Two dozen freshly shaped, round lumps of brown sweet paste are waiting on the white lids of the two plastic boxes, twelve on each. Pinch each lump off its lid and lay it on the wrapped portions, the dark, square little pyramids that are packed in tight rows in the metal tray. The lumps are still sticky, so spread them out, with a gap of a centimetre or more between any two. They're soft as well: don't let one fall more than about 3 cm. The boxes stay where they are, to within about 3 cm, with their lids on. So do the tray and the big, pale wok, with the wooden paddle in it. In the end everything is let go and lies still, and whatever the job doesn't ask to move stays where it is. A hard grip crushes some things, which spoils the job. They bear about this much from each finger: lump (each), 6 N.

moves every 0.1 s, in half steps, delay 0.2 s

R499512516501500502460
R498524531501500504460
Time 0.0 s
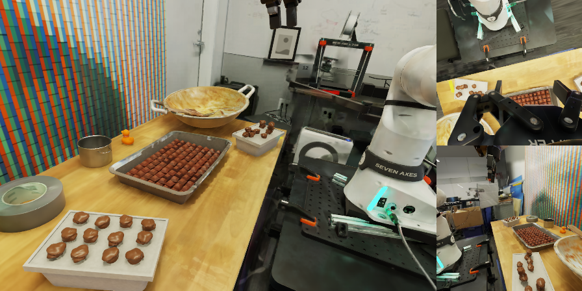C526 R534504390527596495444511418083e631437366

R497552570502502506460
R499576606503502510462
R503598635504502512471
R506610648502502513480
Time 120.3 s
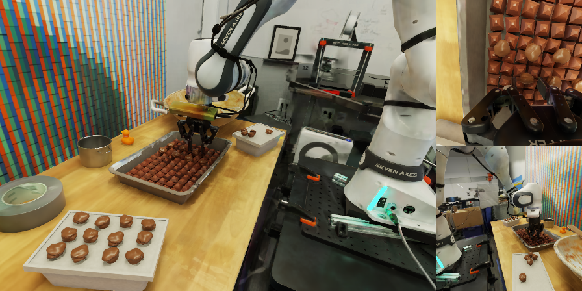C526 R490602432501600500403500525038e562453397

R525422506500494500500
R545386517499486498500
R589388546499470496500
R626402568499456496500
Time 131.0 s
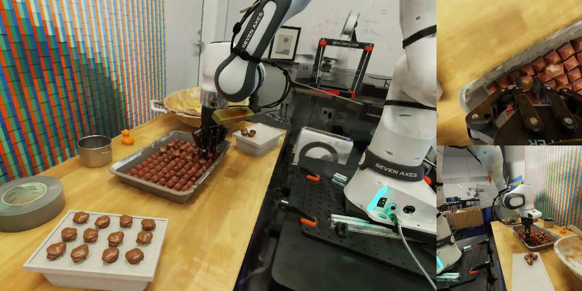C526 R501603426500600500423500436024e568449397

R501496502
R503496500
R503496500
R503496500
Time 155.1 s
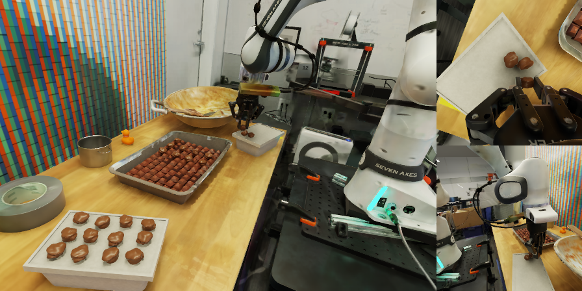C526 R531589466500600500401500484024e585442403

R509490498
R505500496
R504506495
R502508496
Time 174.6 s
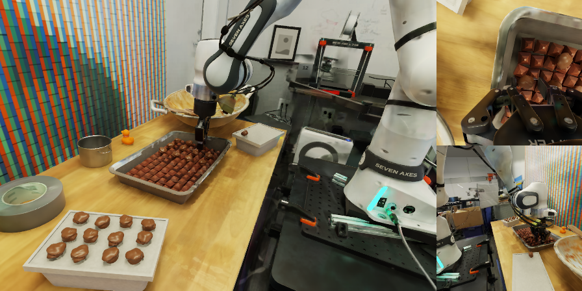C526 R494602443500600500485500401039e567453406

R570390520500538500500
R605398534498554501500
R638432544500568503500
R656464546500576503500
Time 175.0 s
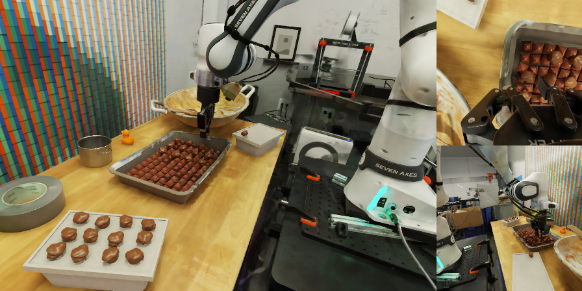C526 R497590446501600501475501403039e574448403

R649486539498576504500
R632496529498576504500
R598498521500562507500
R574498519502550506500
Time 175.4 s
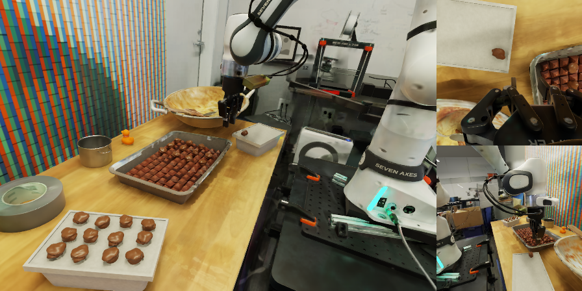C526 R519584454503600500442502418039e586441399

R548498511503532508500
R530498507503518508500
R512498503503510508500
R503498500503506508500
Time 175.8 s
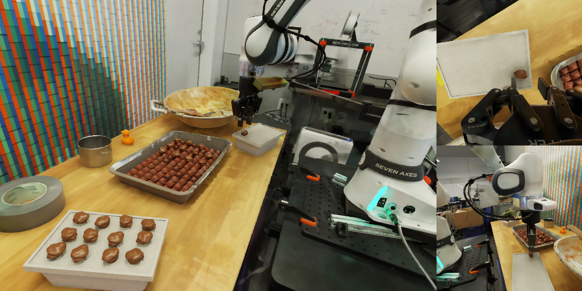C526 R532584458504600499425502434039e591439398

R496498501503504508500
R496500501503504508500
R496500501503504508500
R496500501502504506500
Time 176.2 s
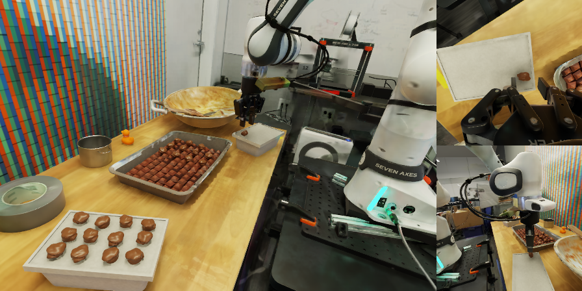C526 R533583458503600499424502435039e592438398

R497500500502502506500
hold
hold
hold
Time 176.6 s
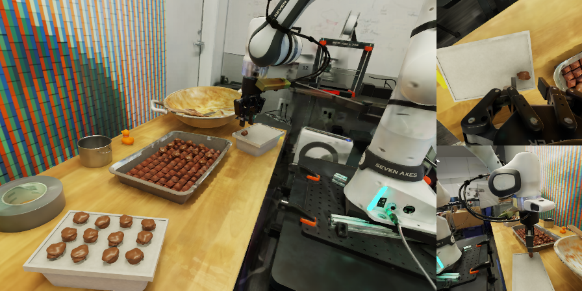C526 R533584458501600500423501437039e592438398

hold
hold
hold
hold
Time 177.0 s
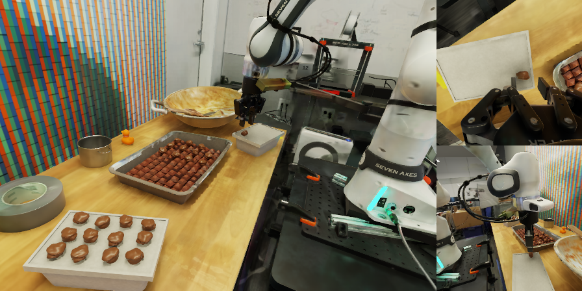C526 R533583458500600501422500437039e593438397

hold
hold
R496512505
R493522508
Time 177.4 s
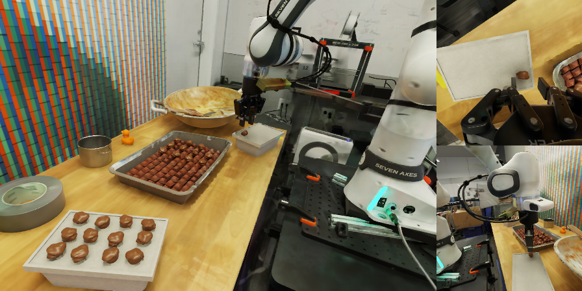C526 R533583458500600501423500436039e592438397

R494538509
R494552509
R496556508
R495554506
R495544506
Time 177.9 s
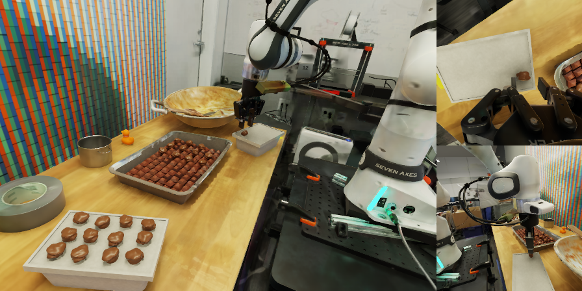C526 R533586458499600501423500436039e591439399

R492534506
R492522503
R496516501
R493512500499500498485
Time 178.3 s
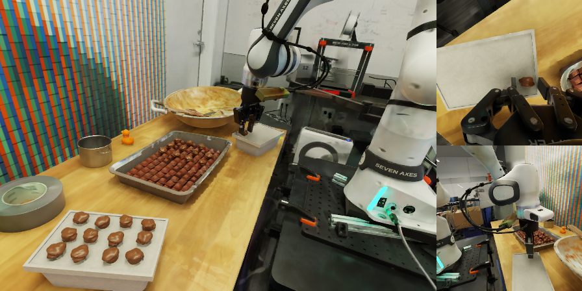C526 R533591458500600501423500436039e587441401

R493510500499500498485
R493510500499500498487
R494510502
R494510502
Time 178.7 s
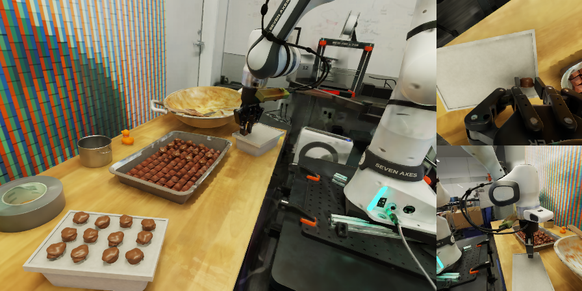C526 R533591458500600501423500436025e587441402

R494510502
R494510502
R494510502
R494508502
R496508501
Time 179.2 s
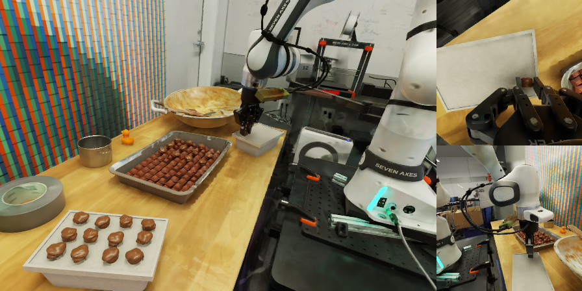C526 R533592458500600501423500436023e587441402

R497506500
R501496494
R506486491
R506474491
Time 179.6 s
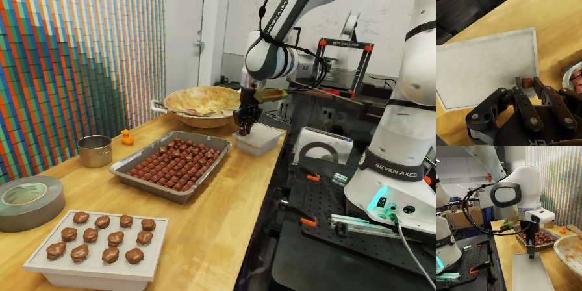C526 R533593459500600501423501436023e586442402

R506462491
R504458495
R503456498
R504460499
R509466498
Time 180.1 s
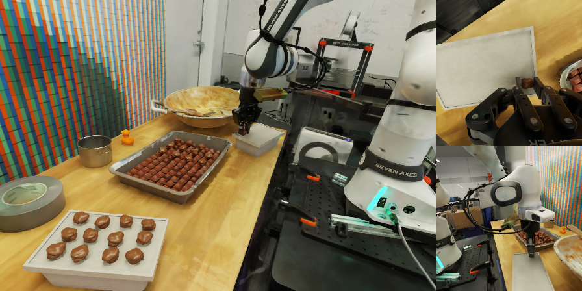C526 R532591459500600500423500436023e586441402

R512472496
R512476496
R514476495
R512476496
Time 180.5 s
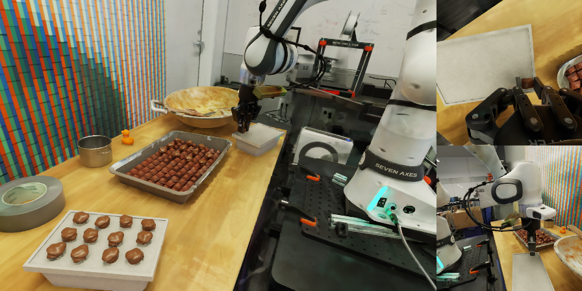C526 R531590459500600500424500436023e587441401

R513478498
R512482499
R512490499
R512498499
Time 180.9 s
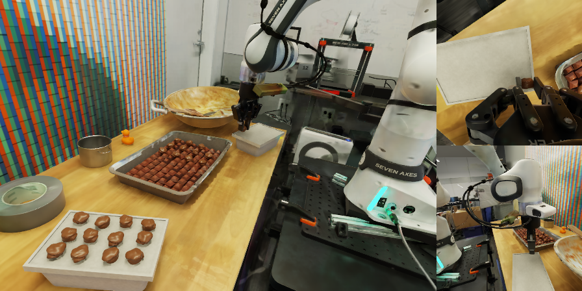C526 R531588459500600500423500436023e589440400

R509504498
R504506499
R501504502
R497502502
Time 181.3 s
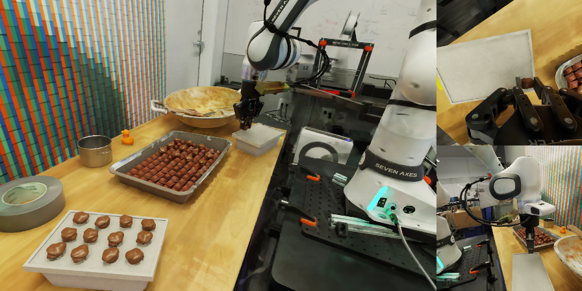C526 R533586458501600500423501436023e590439399

R495502504
R495502504
R495502504
R495502504
R495502504
R495502504
R495502504
R497502502
R497502502
hold
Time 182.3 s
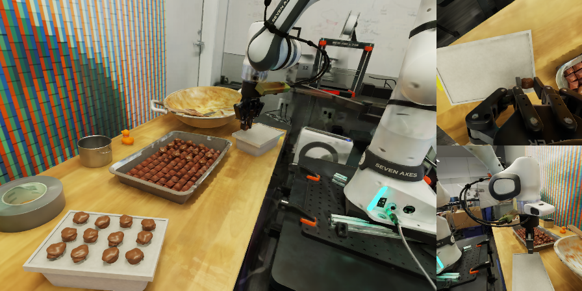C526 R533587458501600500423501436023e590439399

hold
R488494491
R478484481
R441484454
R407484429
R379498405
R367512395
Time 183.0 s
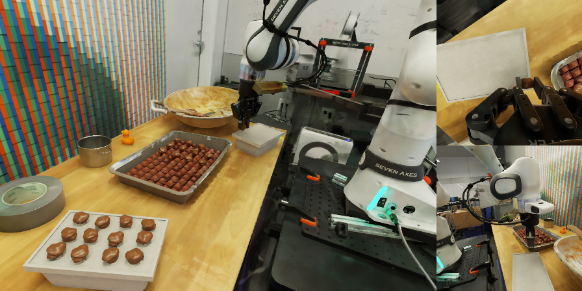C526 R528586456500600501423501436023e589439398

R385550413
R406582438496502495500
R444596472496502495500
R468600494
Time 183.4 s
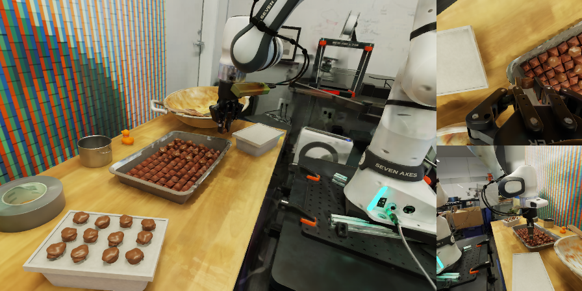C526 R510587441499600501424500435023e583441397

R487580502
R497558502
R496530501
R496512501
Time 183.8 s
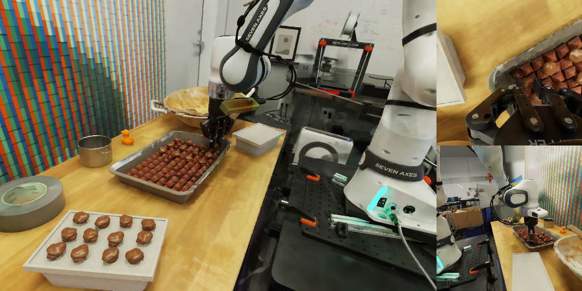C526 R506600438500600500424500435023e572447401

R496500501
R496498501
hold
hold
